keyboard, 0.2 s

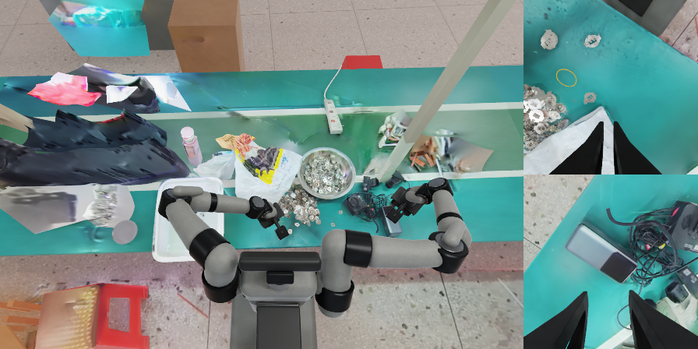R 519 1150 464, 0 100 0, -70 1 72, 33. L 11 1243 448, 1 100 0, -86 0 -51, 8. Camera 1352, -2 88 48, 100 2 0

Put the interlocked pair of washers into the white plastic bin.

L> d13 r14 e8 z26
